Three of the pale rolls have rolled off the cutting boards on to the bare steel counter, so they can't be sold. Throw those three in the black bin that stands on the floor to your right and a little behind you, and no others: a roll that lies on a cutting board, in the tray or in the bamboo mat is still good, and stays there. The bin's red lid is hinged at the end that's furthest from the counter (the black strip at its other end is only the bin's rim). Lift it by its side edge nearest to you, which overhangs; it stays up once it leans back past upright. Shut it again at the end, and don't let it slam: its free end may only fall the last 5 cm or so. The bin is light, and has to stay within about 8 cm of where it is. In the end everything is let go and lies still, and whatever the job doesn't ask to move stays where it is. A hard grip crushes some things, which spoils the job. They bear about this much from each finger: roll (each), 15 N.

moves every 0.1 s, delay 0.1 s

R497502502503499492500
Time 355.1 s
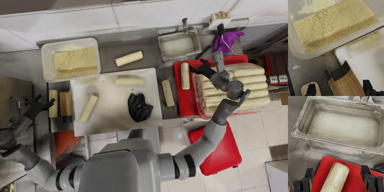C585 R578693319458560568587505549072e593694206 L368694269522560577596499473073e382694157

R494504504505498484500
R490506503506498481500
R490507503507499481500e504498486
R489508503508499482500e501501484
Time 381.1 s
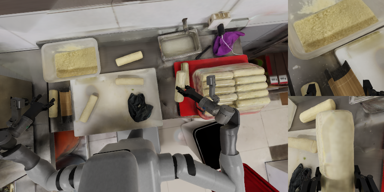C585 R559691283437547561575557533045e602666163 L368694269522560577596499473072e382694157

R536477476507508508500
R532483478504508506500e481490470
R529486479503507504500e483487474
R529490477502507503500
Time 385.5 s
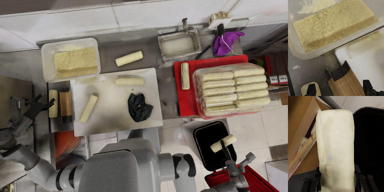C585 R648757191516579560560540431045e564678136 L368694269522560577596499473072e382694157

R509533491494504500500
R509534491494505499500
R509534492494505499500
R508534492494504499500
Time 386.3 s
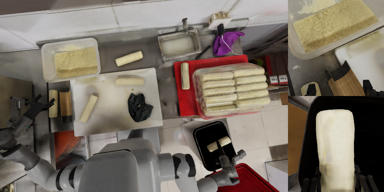C585 R654784183524587543550527418045e568688144 L368694269522560577596499473072e382694157

R504512498
R504509499499501499527
R505509496498502499527
R504510497498502500519
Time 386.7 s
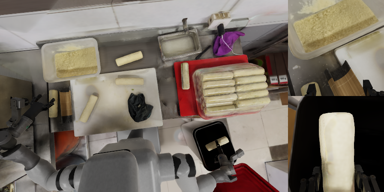C585 R656788182526588539548523415068e569691147 L368694269522560577596499473072e382694157

R502508498
R502507498498500500500
R502506497
R502506498498500500500
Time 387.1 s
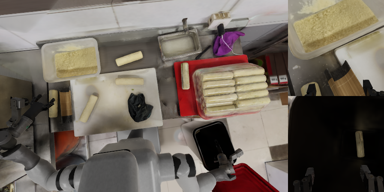C585 R656791181526589538547522415071e570692149 L368694269522560577596499473072e382694157

R502506498
R501505498499501499500
R501503498
hold
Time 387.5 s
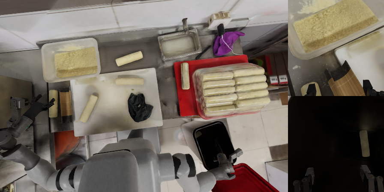C585 R657793180527589536546521414071e571692150 L368694269522560577596499473072e382694157

hold
hold
hold
R484484509501494503500
R467468520502489506500
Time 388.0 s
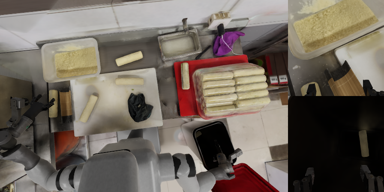C585 R655791182525589538548522415071e569691148 L368694269522560577596499473072e382694157

R459460523502486507500
R458461522503486507500
R458461522503486507500
R458462521503485508500
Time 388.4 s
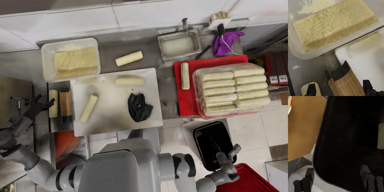C585 R638775192508589545561532427071e565683139 L368694269522560577596499473072e382694157

R457461521504485508500
R457462520504485508500
R456463520505486508500
R456463519505487508500
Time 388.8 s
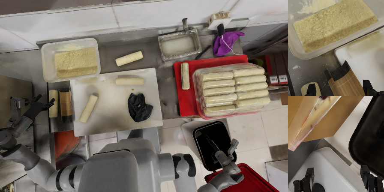C585 R621760202487585551570544444071e564673133 L368694269522560577596499473072e382694157

R455462517505487508500
R455462517505487508500
R455463517506488508500
R455463517507488507500
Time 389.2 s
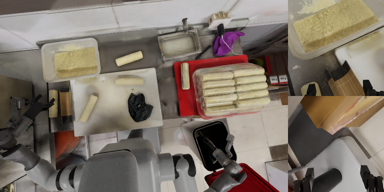C585 R602744210468578554573557461071e564664130 L368694269522560577596499473072e382694157

R456465517507489507500
R458466518507489506500
R460467519508489505500
R460468520508489505500
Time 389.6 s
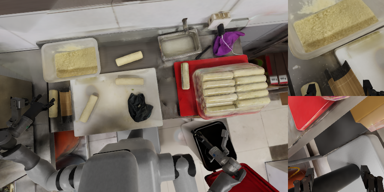C585 R585730217453568556572566479071e563659128 L368694269522560577596499473072e382694157

R460469522508489505500
R460469524509488505500
R461470527510487504500
R461471530511487503500
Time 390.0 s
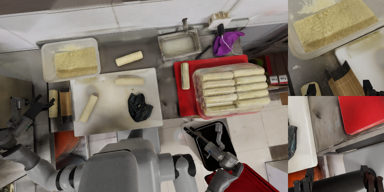C585 R569718226440558555569572500071e565658129 L368694269522560577596499473072e382694157

R466475528510488503500e517505507
R472480525509490503500e520505509
R475484522508490503500
R475485524508490503500
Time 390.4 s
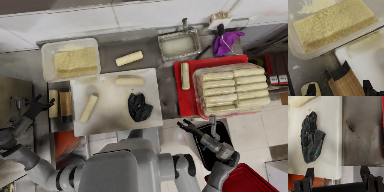C585 R558709237430548553565574519071e571662132 L368694269522560577596499473072e382694157

R475485526509489502500
R475485527509489502500
R476487528509489502500e533510525
R476488528509488502500e536507529
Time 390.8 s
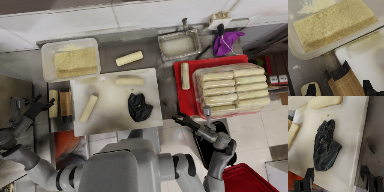C585 R548703248421539548558572538071e581668140 L368694269522560577596499473072e382694157

R478491525507488501500
R478492527508488500500
R478493529508488500500
R479493527508489500500
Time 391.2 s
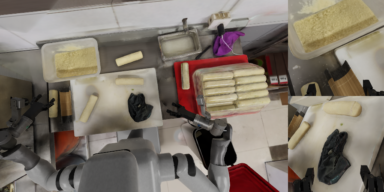C585 R540700259414534538550567554071e593672154 L368694269522560577596499473072e382694157

R478495527508488498500
R477497528508488497500e528500550
R478497526507488497500
R479499526507489496500
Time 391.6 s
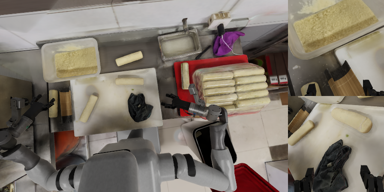C585 R531699269410534527543559569071e603673173 L368694269522560577596499473072e382694157

R478500528508489495500
R480500524508490495500
R481502525508490493500
R480503528509490492500
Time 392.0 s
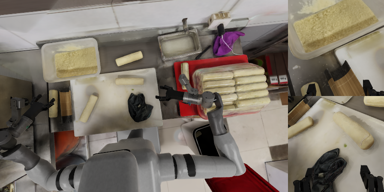C585 R522699280409537518536548580071e609669192 L368694269522560577596499473072e382694157

R482503531511491490500e502489549
R485502532512492490500e491513541
R485498535513492491500
R486497537514493491500
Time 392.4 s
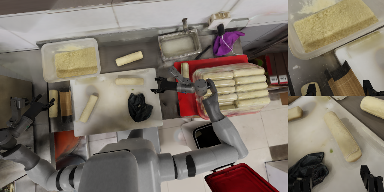C585 R517702292414548514531528591071e608668210 L368694269522560577596499473072e382694157

R486496537514492490500
R486497536514492490500
R484498536513491490500
R482500533512489489500
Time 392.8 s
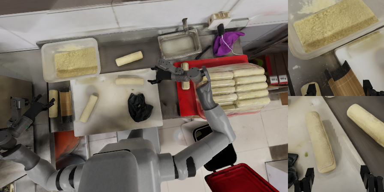C585 R512703307420559515523505597071e600674226 L368694269522560577596499473072e382694157

R479500531511488488500
R477501529509487488500
R475503527508487487500
R474505526508487486500e471479541
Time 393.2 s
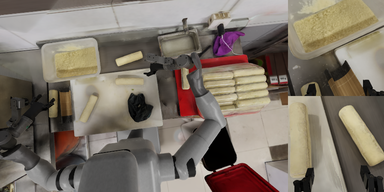C585 R504705318430571511504489599071e589672242 L368694269522560577596499473072e382694157

R474507524507487486500e470475538
R478510523507488485500
R486505514504493491500
R488506511503494493500
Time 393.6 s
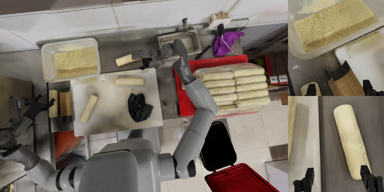C585 R495708326442581508486481597071e577665255 L368694269522560577596499473072e382694157

R490510514504493491500e482480516
R486509512504493491500e480478517
R495504509504496493500
R496504507503497495500
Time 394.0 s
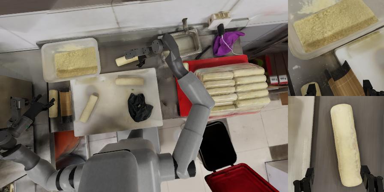C585 R491711331450586508476478595071e570659261 L368694269522560577596499473072e382694157

R496507507503497495500
R494506506502497496500e490487507
R495505505502497496500e492485506
R499504506502498495500
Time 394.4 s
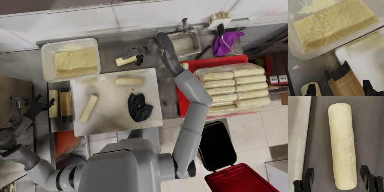C585 R489714333455589509471476593071e567657263 L368694269522560577596499473072e382694157

R497504504502498497500
R498504503502498497500
R498504503501498497500e494490504
R497503503e494488504
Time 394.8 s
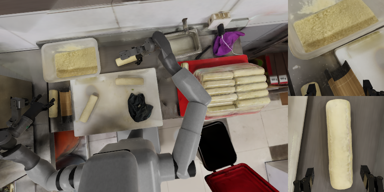C585 R488715335458590510468475591071e564654264 L368694269522560577596499473072e382694157

R500501503
hold
hold
hold
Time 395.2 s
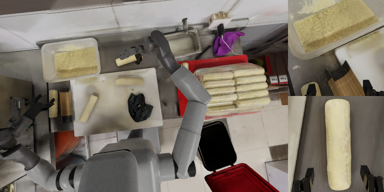C585 R488715335459591510467475591071e561652265 L368694269522560577596499473072e382694157

hold
R493513503501500499500
R485526506
R481534505500501499500
R487529504
R491523502
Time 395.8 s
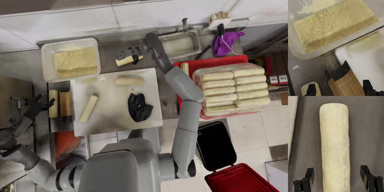C585 R482725338460591512468474591071e556656266 L368694269522560577596499473072e382694157

R493521502500500500495
R493521501500500500495
R495517500500500500492
R496512500500500500492
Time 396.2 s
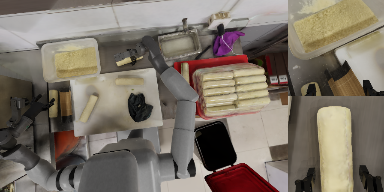C585 R479732339459591512468473591066e551659266 L368694269522560577596499473072e382694157

R499507500500500499492
R500504500500500499492
R500503500500500500492
R500503500499500500492
